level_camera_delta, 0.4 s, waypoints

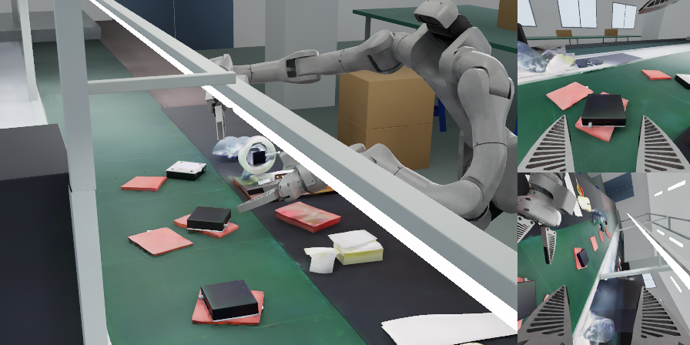R -122 517 1935, 1 26 -97, -22 -94 -25, 119. L -36 738 1871, -89 41 18, 20 0 98, 119. Camera 832, 0 33 94, 100 0 0

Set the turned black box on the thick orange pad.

done
